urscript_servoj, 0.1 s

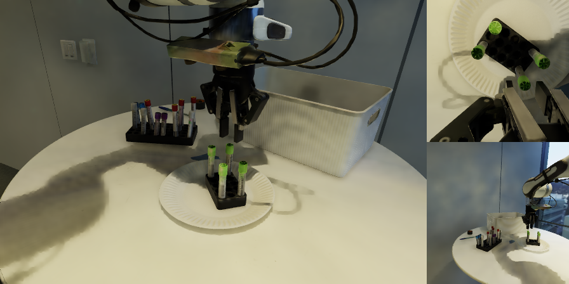R joints -3 -17 -19 -132 -8 118 -2, 425 -196 121, 0 -2 -100, 29 96 -2, 30. Camera -57 -355 346, 83 34 -44, 39 -92 3
servoj([-0.0585, -0.2892, -0.3354, -2.3033, -0.1388, 2.0537, -0.0332])
rq_move(167)

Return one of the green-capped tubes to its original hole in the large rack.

servoj([-0.0537, -0.2608, -0.3407, -2.2918, -0.1075, 2.0593, -0.0336])
rq_move(169)
